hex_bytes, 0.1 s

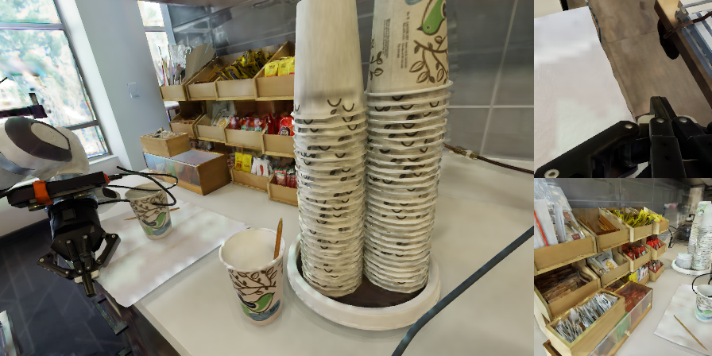R -346 315 342, 38 66 -65, -85 -2 -52, 1. Camera 329, -5 39 92, 99 12 0

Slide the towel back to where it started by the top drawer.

7AC80E7688217FA7F2FFD
